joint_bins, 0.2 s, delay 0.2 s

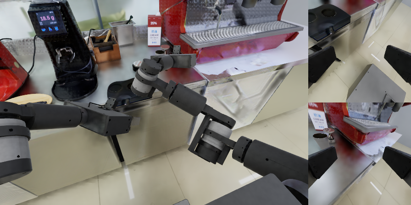R joints 160 -110 47 48 -38 -104 -121, 683 -360 151, 62 -71 -34, -68 -70 21, 86. L joints -142 -100 160 -110 -26 88 -50, 469 -44 102, 39 -61 -69, -74 -66 16, 86. Torso joints 411. Base. Head -20 44. Camera 143 -28 468, 68 -24 -69, -34 -94 0

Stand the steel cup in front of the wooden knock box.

128 128 128 128 128 128 128 255 128 128 128 128 128 128 128 255 128 136 129 128 128 128
